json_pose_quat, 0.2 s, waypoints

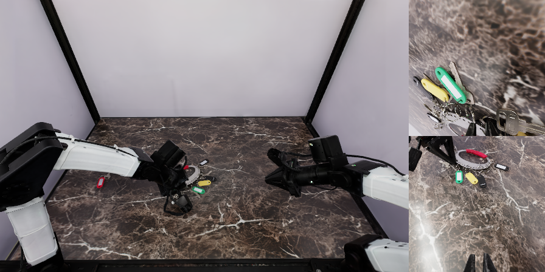R 232 -209 125, 33 74 -59, 91 -42 -1, 10. L 275 76 28, 31 -39 -87, -32 82 -48, 8. Camera -171 2 656, 76 0 -65, -1 -100 0
{"right": {"position": [0.232, -0.209, 0.125], "rotation": [0.250, -0.753, -0.476, -0.379], "gripper": 0.010}, "left": {"position": [0.275, 0.076, 0.028], "rotation": [0.116, -0.200, 0.946, -0.228], "gripper": 0.008}}

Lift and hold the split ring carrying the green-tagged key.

{"right": {"rotation": [0.250, -0.753, -0.477, -0.379], "gripper": 0.009}, "left": {"position": [0.279, 0.074, 0.029], "rotation": [0.126, -0.196, 0.945, -0.228]}}
